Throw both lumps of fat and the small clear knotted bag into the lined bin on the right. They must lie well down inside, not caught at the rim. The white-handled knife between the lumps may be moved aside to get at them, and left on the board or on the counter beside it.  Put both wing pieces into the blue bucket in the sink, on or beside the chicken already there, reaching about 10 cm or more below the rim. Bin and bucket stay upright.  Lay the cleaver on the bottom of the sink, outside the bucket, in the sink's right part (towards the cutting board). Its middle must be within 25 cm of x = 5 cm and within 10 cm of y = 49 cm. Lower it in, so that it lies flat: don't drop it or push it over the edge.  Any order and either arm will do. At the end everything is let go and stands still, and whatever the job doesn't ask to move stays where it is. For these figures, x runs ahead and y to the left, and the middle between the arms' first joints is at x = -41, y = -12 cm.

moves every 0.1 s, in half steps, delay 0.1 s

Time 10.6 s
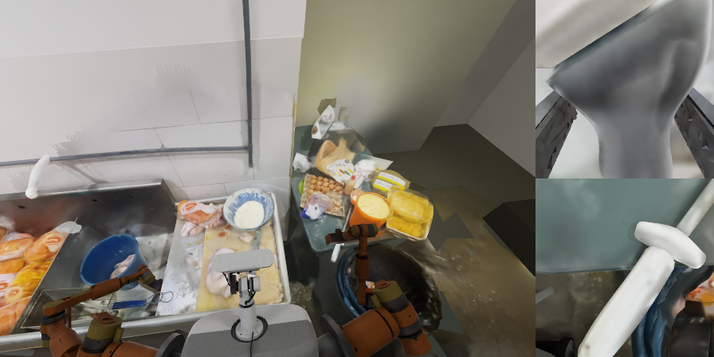C548 R586782381496596527599500511084e604776310 L327847331494599484593500463042e296724286

L500500500
L500498500
L502496498
hold
L500498500
L500496500
hold
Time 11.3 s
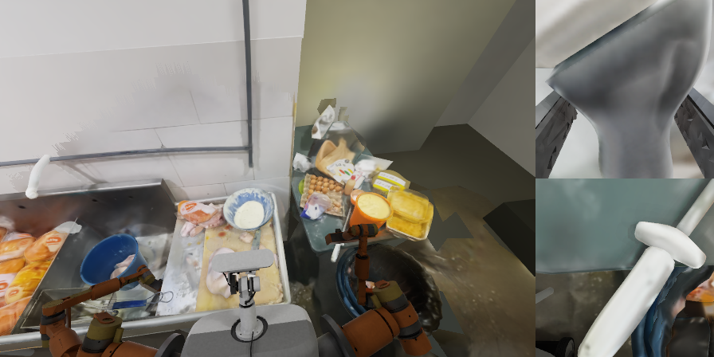C548 R586782381496596527599500511084e604776310 L328847331494599484593500463042e296724286

hold
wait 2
L498500500500500500521
L498500500500500500521
L500500500500500500514
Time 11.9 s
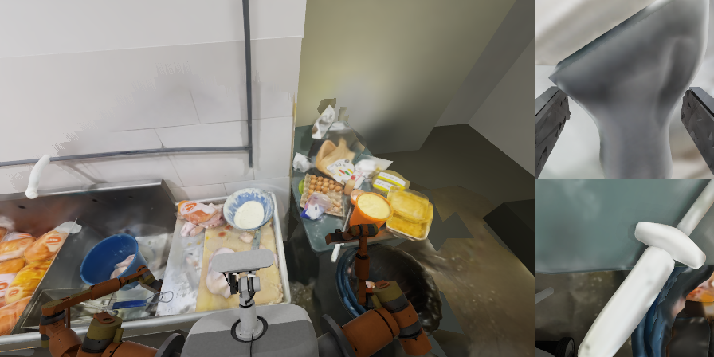C548 R586782381496596527599500511084e604776310 L328847331494599484593500463055e296724286

hold
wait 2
L500486500
L502472502
L501444506
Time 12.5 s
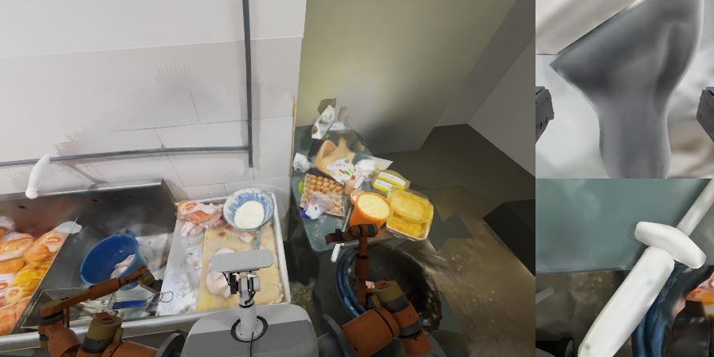C548 R586782381496596527599500511084e604776310 L328845330493598484593500463063e295722285

L501418508
L501402510
L501396512
L503394512502500502500
